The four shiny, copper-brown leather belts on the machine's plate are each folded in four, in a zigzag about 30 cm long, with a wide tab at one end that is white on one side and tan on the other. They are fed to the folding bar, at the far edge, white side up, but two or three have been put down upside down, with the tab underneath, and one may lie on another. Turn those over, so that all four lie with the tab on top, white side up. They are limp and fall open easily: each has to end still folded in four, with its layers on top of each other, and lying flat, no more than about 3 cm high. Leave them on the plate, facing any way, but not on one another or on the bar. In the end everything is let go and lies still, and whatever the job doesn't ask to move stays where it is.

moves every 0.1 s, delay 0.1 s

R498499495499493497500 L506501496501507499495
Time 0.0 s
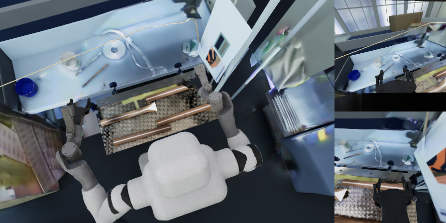C576 R533785374461559571588503547072e600773265 L403755333494529596600502506072e436771204

R496498491498486494500 L513503493503514498500
R497497489498483492491 L513506489502515498493
R497499487498483492491e542471527 L515507488502515498495
R497500485499483492489e541467526 L516506488502515498493
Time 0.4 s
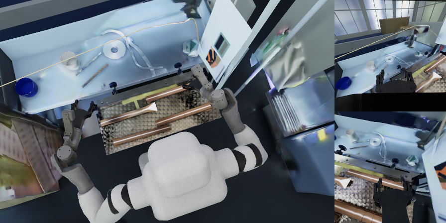C576 R531785369452564560578499563067e610768271 L410756330513525596599499487065e433768200

R498502485499483492494 L517507487502515498495
R497503482498483492492 L519507486503515498493
R497503482498483492495 L520508485502515497495
R496502480498483492492e524462524 L521508485502515497493
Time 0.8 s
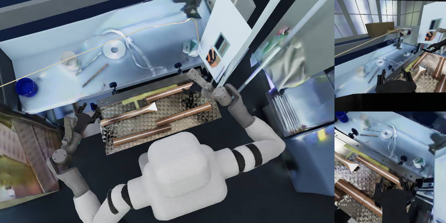C576 R529786362446571545559494581057e623754280 L418757325536519591593497464057e431764196

R497503480499483492494e520461524 L523507485503516498495
R497504479499483492494 L524508485502516498495
R497504478498483492500 L523508485502516497500
R496503478498483493500 L524507485502516497500e483485496
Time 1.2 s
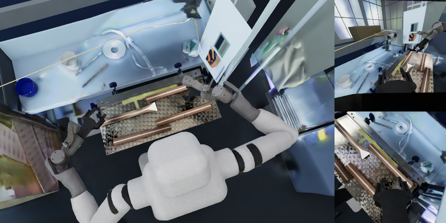C576 R527788352445579528536492593049e630741289 L428760318557514581582496443050e428762195

R497503479499483493500 L523507486503515498500e479481496
R497504478499483493500 L524510484502516499500
R497503478498483493500 L523510485501516497500
R496503479498484493500 L521506487502516497500e480486508
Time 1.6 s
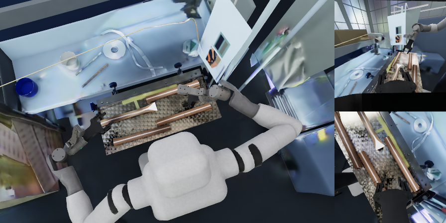C576 R526790341448585512510493599048e630735296 L438762312574509566567497426050e422757195

R497503482499485494500 L519505488503515498500e477482508
R496501488499490496500e495492512 L512506492501510500500
R497500490499491496500e495493512 L510504494501509499500
R498501490499490496500 L511502493502510498500e477478509
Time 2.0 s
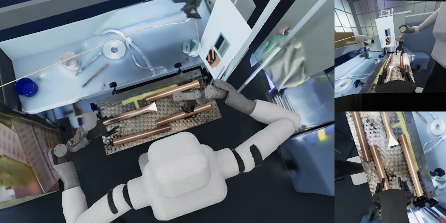C576 R525792334455589500491495599048e628732302 L445764307585504552552498415050e415752198

R497501490499491497500 L510504493501509499500
R498500493500494498500 L507506495499506500500
R498500495500494498500 L506503496500506500500e483479509
R498501493499493498500 L506502496501507500500e479473513
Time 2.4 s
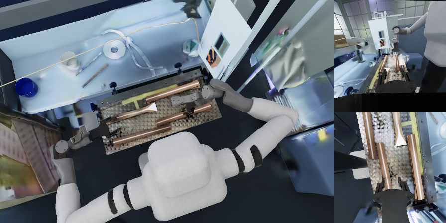C576 R525793330459591494480497598048e626731305 L448764305591502542542499409050e408745201

R498501494499493498500 L505504496500507500500
R498501494499493497500 L505504496500506499500
R498500494499493497500 L505503495501506500500
R498499497500496499500e497493507 L503503497500504501500
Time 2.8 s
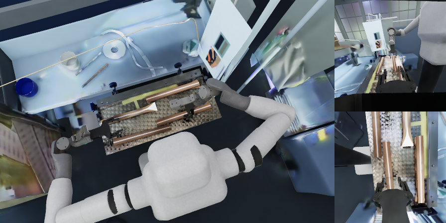C576 R524793327464593488470500595048e623731308 L451765304594499534534500406050e401735207

Re500493504 L500502499
R501500502
hold
hold
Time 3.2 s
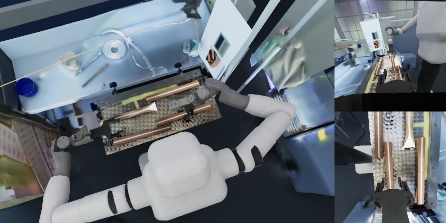C576 R524793327465593488468500595048e622729310 L451766303595500532532500405050e399732210

hold
R502504499502499494500
R504509498504499488500
R500512496505499486500
R500514496505499486500
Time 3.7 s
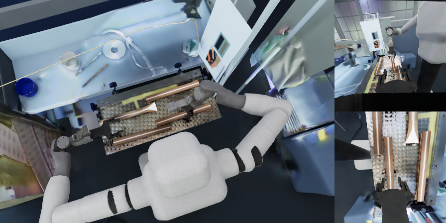C576 R526796327476597492468500595048e619729313 L451766303595500532532500405050e399732210

R500515496504499487500e475487525
R500514499504499489500e476484522
R501510503504499491500
R499508502502500496500
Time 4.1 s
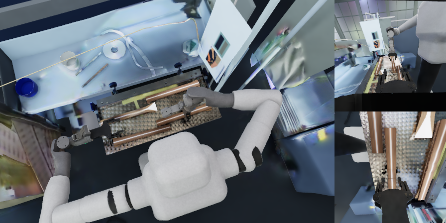C576 R526802326493600497467500594048e610726322 L451766303595500532532500405050e399732210

R499507500
R500508499e497495503
R500509498e497495503
R501507502
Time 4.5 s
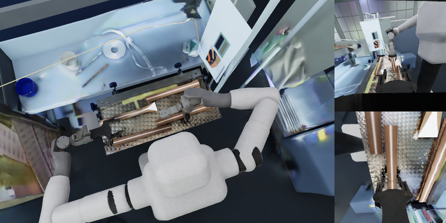C576 R526805326495600498467500594048e607725323 L451766303595500532532500405050e399732210

R500506500
R500504498
R499503498
R499503498
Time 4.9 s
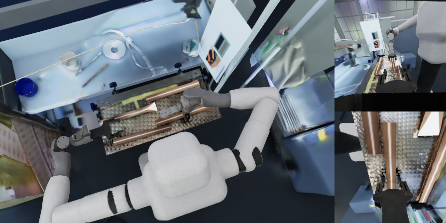C576 R526806326495600499468500595048e607725324 L451766303595500532532500405050e399731210

R499502498
R500503498
R500503498
R500503498
R500503498
R500502498
R500502498
R500503498
R500503498
R500502498
R500502498
R500501498
R500501498500499500460
R500501498500499500460 Le498496503
R500501499500500500465 Le498496503
R500501499499500500469
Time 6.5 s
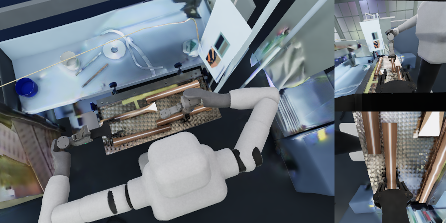C576 R526807326495600499467499594032e607725324 L451765303595500531531500405050e399731210

R500501499499500500469
R500501499500500500469
R499488499499500502490
R499475499498500504490
R497467503497500511490 L512500504
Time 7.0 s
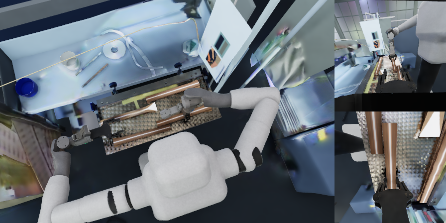C576 R526804325494600497467501594032e609724323 L451766303595500532532500405050e399731210

R494466503496500517490 L524500508
R493469501495502518490e532491477 L532498508
R491470499495501518490e527491479 L531498507
R488470500495501518490 L529498507
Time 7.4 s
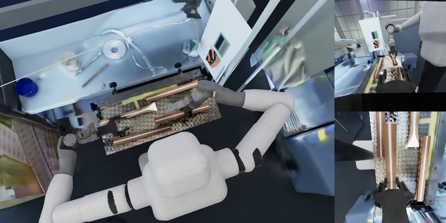C576 R523791324471595489467501594032e619720316 L460766306595501532532500405050e399733211

R486471499495501517490 L529498507
R484472497495501517490 L527498507
R482473497495501518490 L526498506e501507509
R481475497495501518490 L523498506e501506509
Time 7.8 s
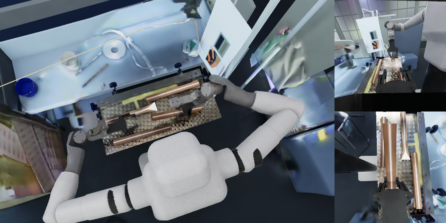C576 R516779323447583482467500594032e626719309 L470766310595501532532500405050e400737213

R480477497494501517490 L522499505
R480478496494501517490 L520499505
R479479496494501517490 L518498504
R480481496494501517490 L515498503
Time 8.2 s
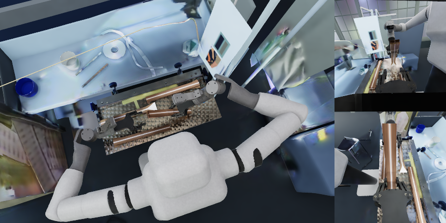C576 R507769320428564475468500595032e629720306 L478766312595501532532500405050e401740215

R479482497494500517490 L514499503
R480485496494500517490 L512499502
R482487496495501516490 L509498501
R489493497496501510490 L506499500
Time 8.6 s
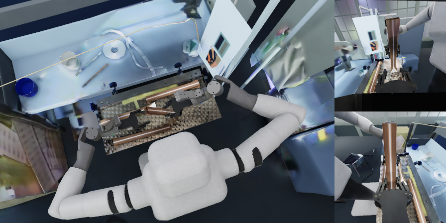C576 R498761318414542471468499595032e628723305 L483766314595501532532500405050e402742217

R491494498496500510490 L505499500
R490493498496500511490 L505499500
R491495498496500510490 L504499500
R494496498497500507490 L503499500
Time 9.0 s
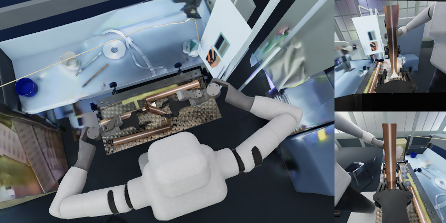C576 R494758317409527470468500595032e627726305 L484766314595501532532500405050e402743217

R495497499497500507490 L503500500
R494496499497500509490 L503500500
R493497498496500510490e495517497 L502499500
R495497498497500508490e495515497 L502499500
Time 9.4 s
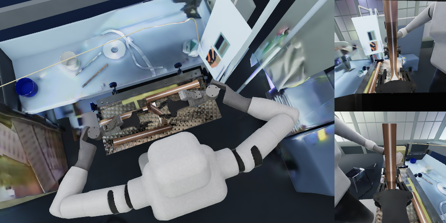C576 R492757317406514469468500595032e626730305 L485766314595501532532500405050e403744217

R496497499496500511490 L502499499
R496496500495500516490 L502499499
R497500500496501510490
R499502500498501502490
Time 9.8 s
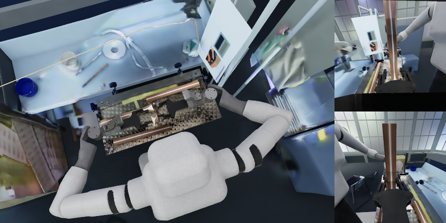C576 R490755316405497469469500595032e623736304 L485765314595500532532500405050e403744218

hold
hold
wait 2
Le493489506
Le487477512
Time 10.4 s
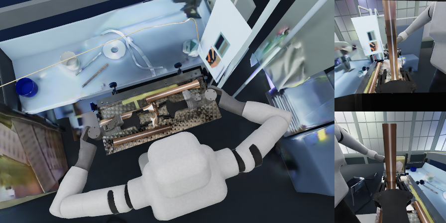C576 R490756316405495469469500595032e623737304 L485765314595500532532500405050e402743218

L499501500e485471516
L498501500e486469518
L495499502e487465519
L492497506e488462521
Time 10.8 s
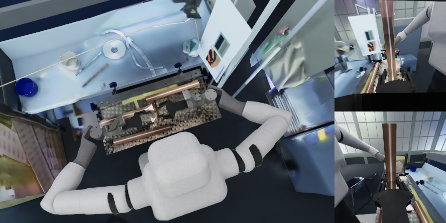C576 R490756316405495469469500595032e623737304 L487767313596501529529498404050e398735223

L490495507502497500500e488458524
L490495507502497500500
L492497504e492468518
L493497504e492469517
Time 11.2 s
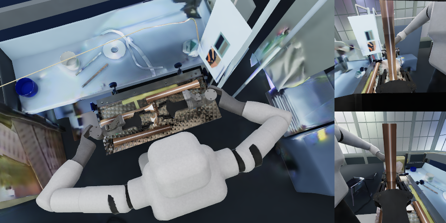C576 R490756316405495469469500595032e623737304 L487766313596501529529499404050e396730226

L492497504e493472515
L491497505501497500500
L490497505501497500500
L490497505501496500500e496480507
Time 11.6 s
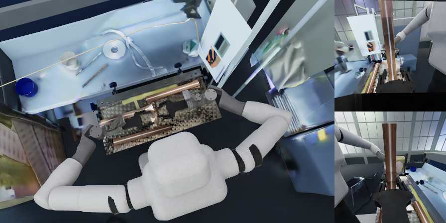C576 R490756316405495469469500595032e623737304 L487766313596500528528499404050e395727229

L491497504501497500500e496480507
L495500501
L496500502
L497500501
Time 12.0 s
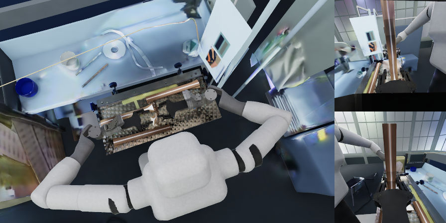C576 R490756316405495469469500595032e623737304 L486766314595500530530500405050e395724230

L498500501
hold
hold
hold
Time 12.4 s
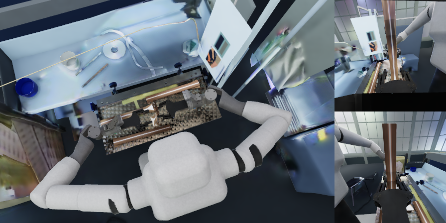C576 R490756316405495469469500595032e623737304 L485765314595500531531500405050e394723230

hold
hold
L515500503
L529500506
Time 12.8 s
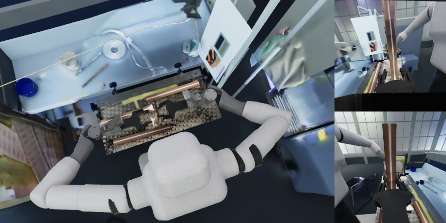C576 R490756316405495469469500595032e623737304 L486766315595500532532500405050e394723231

L534499504
L529499504
L518500502
L510500499
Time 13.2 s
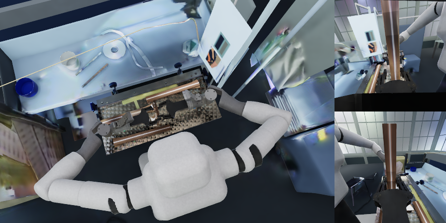C576 R490756316405495469469500595032e623737304 L496765318595500532532500405050e395726236

L504501499499500500460
L502500498499500500460
L501500498500500500463
L500500500500500500469
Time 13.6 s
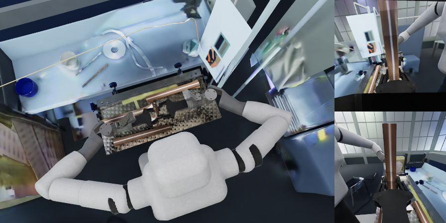C576 R490755317405495470470500595032e623737304 L498765318595500532532500405032e396726237

L500500500500500500469
L500500500500500500469
R500501499500499500519
R500501499500499500519
R500500500500500500517
